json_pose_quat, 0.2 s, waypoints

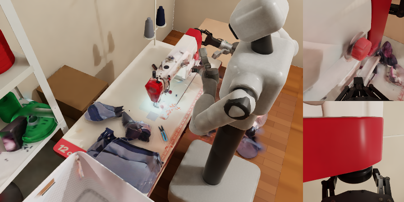R 373 -486 170, 95 17 26, -26 0 97, 71. L 320 -316 66, 58 -66 -48, -75 -66 1, 0. Camera 0 828 1080, 32 -57 -75, -88 -48 -1
{"right": {"position": [0.373, -0.486, 0.170], "rotation": [0.523, 0.380, 0.476, 0.596], "gripper": 0.071}, "left": {"position": [0.320, -0.316, 0.066], "rotation": [0.213, 0.785, -0.351, 0.464], "gripper": 0.000}}

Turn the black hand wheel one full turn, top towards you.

{"right": {"position": [0.360, -0.487, 0.168], "gripper": 0.072}, "left": {"position": [0.320, -0.310, 0.055], "rotation": [0.205, 0.791, -0.354, 0.455]}}
